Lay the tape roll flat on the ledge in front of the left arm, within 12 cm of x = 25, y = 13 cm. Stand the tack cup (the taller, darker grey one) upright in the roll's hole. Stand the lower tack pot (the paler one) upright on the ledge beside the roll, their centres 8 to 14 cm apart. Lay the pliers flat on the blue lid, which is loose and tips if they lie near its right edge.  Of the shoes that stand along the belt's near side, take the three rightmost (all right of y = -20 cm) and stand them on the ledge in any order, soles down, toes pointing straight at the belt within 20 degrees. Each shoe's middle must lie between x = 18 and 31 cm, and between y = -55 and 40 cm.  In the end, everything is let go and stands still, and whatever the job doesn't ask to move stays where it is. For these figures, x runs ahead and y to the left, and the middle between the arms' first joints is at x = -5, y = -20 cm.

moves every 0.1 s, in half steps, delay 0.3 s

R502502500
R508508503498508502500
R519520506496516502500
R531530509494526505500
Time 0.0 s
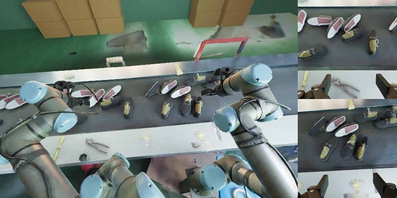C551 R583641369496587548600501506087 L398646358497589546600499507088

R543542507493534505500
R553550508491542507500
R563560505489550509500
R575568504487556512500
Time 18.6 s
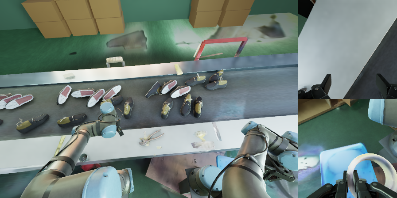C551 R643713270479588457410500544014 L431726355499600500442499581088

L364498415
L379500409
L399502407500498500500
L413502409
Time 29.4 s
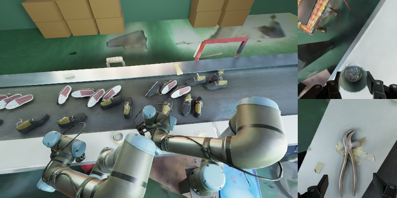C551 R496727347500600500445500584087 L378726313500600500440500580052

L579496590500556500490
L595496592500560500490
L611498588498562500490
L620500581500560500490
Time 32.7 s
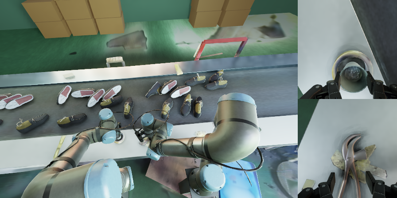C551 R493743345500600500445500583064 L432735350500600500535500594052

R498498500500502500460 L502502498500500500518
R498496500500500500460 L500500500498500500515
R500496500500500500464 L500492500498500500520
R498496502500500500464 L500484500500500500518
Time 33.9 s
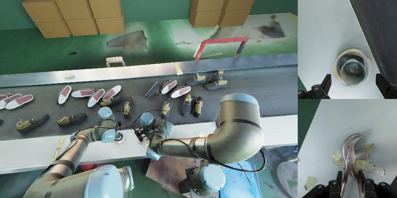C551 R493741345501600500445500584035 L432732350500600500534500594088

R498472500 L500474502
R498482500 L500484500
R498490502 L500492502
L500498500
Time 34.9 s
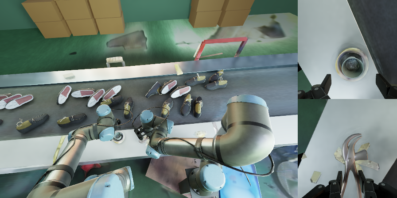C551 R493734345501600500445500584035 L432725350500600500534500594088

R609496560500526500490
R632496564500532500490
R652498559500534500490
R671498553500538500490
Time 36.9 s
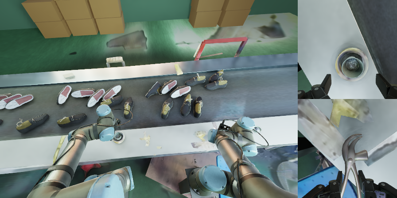C551 R626735329500600500561500579035 L432725350500600500534500594088

R523512385500534500490
R513512400500530500490
R504510415500526500490
R501508434500520500490
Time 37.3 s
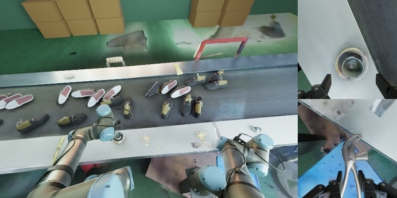C551 R637737305500600500579500561035 L432725350500600500534500594088

R498506450500514500490
R499504470500508500490
R498502486
hold
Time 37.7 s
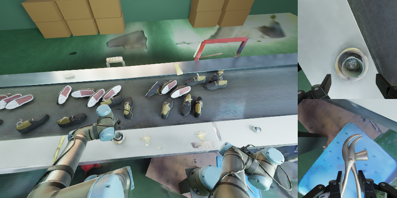C551 R638739289500600500589500546035 L432725350500600500534500594088

hold
hold
hold
L501498508500504500500
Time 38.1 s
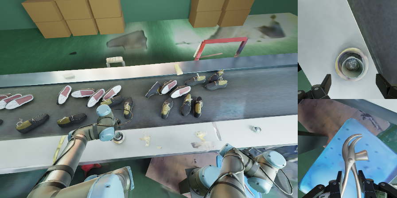C551 R638740285500600500590500543035 L432725350500600501535500594088

L509490527500514500500
L522480554500528500500
L540472582498542500500
L558468606498554500500
L580468624500566500500
L606472635500574500500
L631480642500580500500
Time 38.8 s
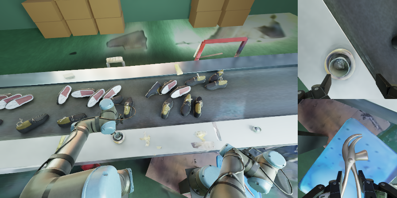C551 R638740285500600500590500543035 L436721361500600500551500586088

L657492639500584500500
L678504629500586500500
L696516613498586500500
L706528593498584502500
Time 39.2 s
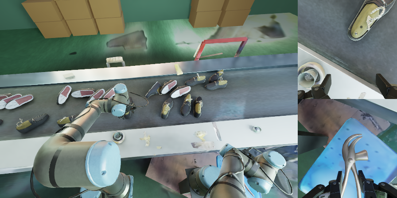C551 R638740285500600500590500543035 L453716382500600501581500559088

L707536571500580500500
L699542548500572500500
L681544530498564500500
L652544513498552502500
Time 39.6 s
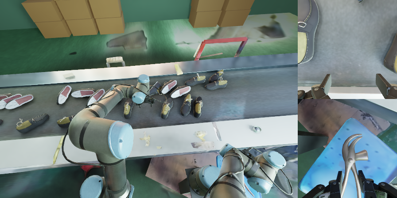C551 R638740285500600500590500543035 L487718404500600500600499509088

L617536503500540502500
L572524498500524500500
L532514498500510500500
L508506499
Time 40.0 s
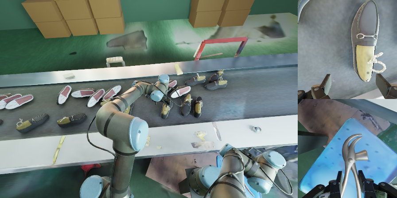C551 R638740285500600500590500543035 L522725411500600500594500465088

L502504500
L502504500
L500504498
L500504498
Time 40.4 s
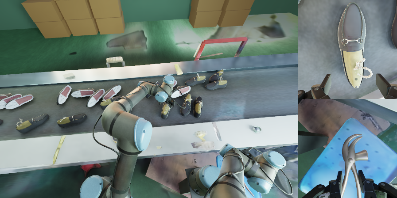C551 R638740285500600500590500543035 L529727411500600500591500458088

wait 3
R500506500 L505510506
R500512500 L508518513
R502518500 L510522519
R502518500 L510520519
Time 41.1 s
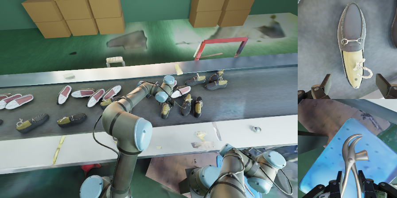C551 R638740285500600500590500543035 L529728411500600500591500458088

R500518500 L510522519
R500518502 L510522519
R500518502 L510524515
R500518502 L508524513500498500500
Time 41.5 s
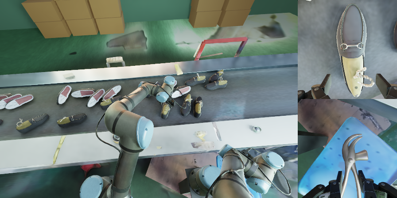C551 R638743285500600500590500543035 L531732414500600500591500458088

R500516500 L505528507
R500518500 L503528506
R500518500 L500530502
R500518500 L500532500
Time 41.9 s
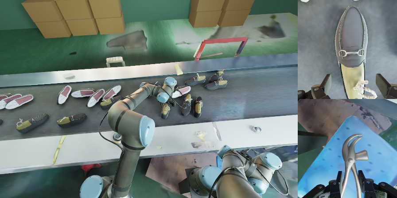C551 R638745285500600500590500543035 L532736416500600500591500459088

R500516502 L500532500
R500518502 L500530500
R500518500 L500530500
R500518500 L498528498
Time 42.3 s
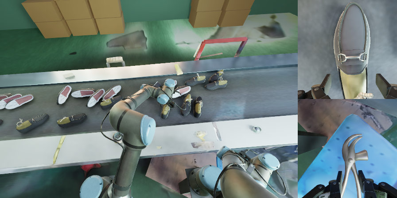C551 R638749285500600500590500543035 L532742417500600500591500459088

R500518500 L500524498
R500518502 L500520500
R500518502 L500512500
R500518502 L500506500
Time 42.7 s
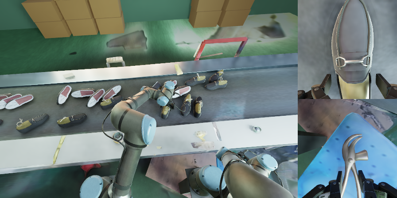C551 R638752285500600500590500543035 L532747417500600500591500459088

R500518500 L498498500500500500460
R500518500 L500496500500500500460
R500516500 L500494500500500500460
R500518500 L500492500500500500460
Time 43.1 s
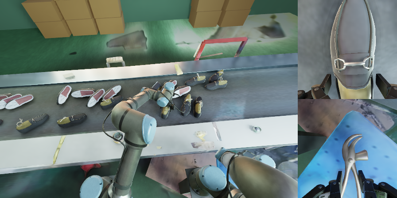C551 R638755285500600500590500543035 L532749417500600500591500459088

R500518500 L500490500500500500460
R500518500 L500488502500500500460
R500514500 L500476504
R500512500 L502466504
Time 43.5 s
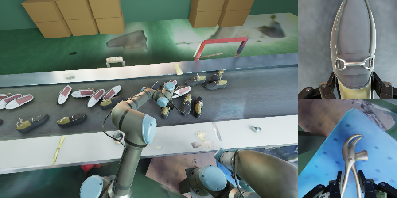C551 R638758285500600500590500543035 L532749416500600500591500459072

R500508500 L502460504
R500508500 L502460504
R500504502 L500460504
L500460502
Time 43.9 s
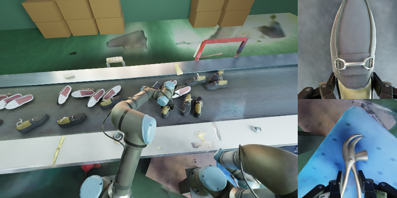C551 R638761285500600500590500543035 L532746416499600499591500459072

R500500500500500500518 L500460502
R502500500500500500518 L502460504
R502500500500500500518 L502458504
R500500500500500500513 L502458504
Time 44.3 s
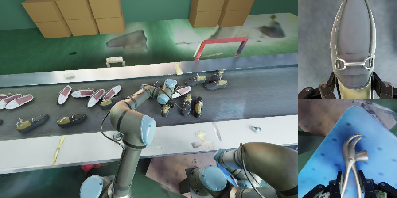C551 R638762285500600500590500543035 L532741416499600499591500459072

R500490502500500500535 L500458502
R500482502500500500534 L500460504
R502476502500500500534 L500460504
R502476500500500500524 L502460504
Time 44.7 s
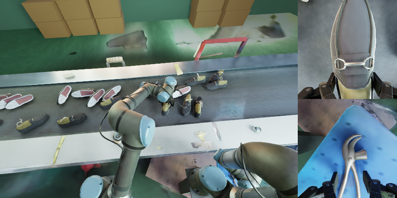C551 R638762285500600500590500543053 L532735416499600499591500459072

R502476500500500500512 L500460502
R500476500 L500460502
R500476502 L500458502
R500474502 L500458504
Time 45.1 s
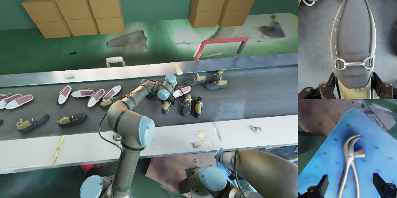C551 R638758285500600500590500543087 L532729416499600499591500459072

R502474502 L500460504
R502476500 L500460504
R502486500 L500470502
R502494500 L500482502
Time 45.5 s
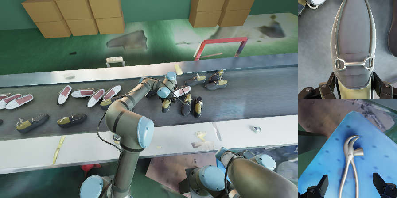C551 R638753285500600500590500543087 L532724416499600499591500459072

R500498502 L500492502
R500498502 L500492502
L500492502
L500492502
